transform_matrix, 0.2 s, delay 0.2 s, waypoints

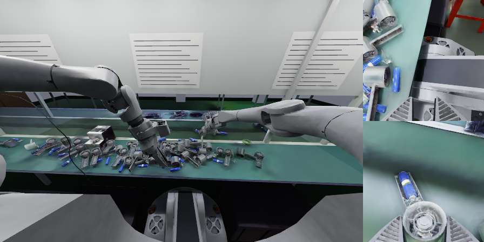R 561 -174 42, 68 11 -72, 22 -97 6, 55. L 112 106 172, 6 -34 -94, -99 -17 0, 27. Base. Camera -243 25 580, 89 0 -46, 0 -100 0
right matrix: 0.700 0.216 0.681 0.561 0.199 -0.974 0.105 -0.174 0.686 0.062 -0.725 0.042; gripper: 0.055
left matrix: 0.161 -0.985 0.061 0.112 -0.925 -0.172 -0.338 0.106 0.344 -0.002 -0.939 0.172; gripper: 0.027
base: 0.000 0.000 0.000

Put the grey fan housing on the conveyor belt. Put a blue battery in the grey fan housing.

right matrix: 0.710 0.214 0.671 0.561 0.200 -0.975 0.099 -0.177 0.675 0.064 -0.735 0.042; gripper: 0.072
left matrix: 0.164 -0.985 0.057 0.112 -0.925 -0.174 -0.338 0.106 0.343 0.002 -0.939 0.171; gripper: 0.028
base: -0.001 0.000 0.000
